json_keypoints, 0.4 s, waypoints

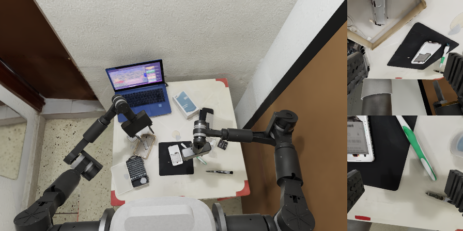R 351 -160 103, 0 0 -100, 24 -97 0, 80. L 472 101 134, -36 -40 -84, 50 -84 18, 74. Camera 60 -32 1358, 39 -2 -92, -4 -100 0
{"right": {"points": [350.4, -160.1, 222.8, 338.8, -111.7, 102.7, 363.2, -208.5, 102.9]}, "left": {"points": [515.5, 148.4, 235.2, 495.3, 61.3, 142.4, 448.1, 140.4, 125.7]}}

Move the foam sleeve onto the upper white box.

{"right": {"points": [350.4, -160.3, 222.7, 338.8, -111.9, 102.6, 363.2, -208.9, 102.8]}, "left": {"points": [527.7, 120.8, 234.5, 531.7, 67.8, 117.5, 516.7, 158.3, 112.1]}}
